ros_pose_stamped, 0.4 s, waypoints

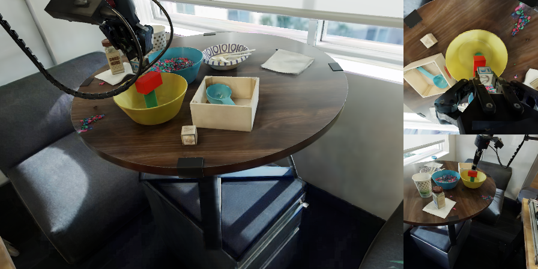R 525 -42 132, 17 4 -98, -18 98 1, 30. Camera 227 -580 371, 51 61 -61, 71 -70 -11
pose: {position: {x: 0.5253, y: -0.0417, z: 0.1324}, orientation: {x: -0.089, y: 0.992, z: 0.011, w: 0.088}}
gripper: {position: 0.0299}

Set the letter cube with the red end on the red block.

pose: {position: {x: 0.5283, y: -0.0428, z: 0.1197}, orientation: {x: -0.089, y: 0.992, z: 0.010, w: 0.086}}
gripper: {position: 0.0000}
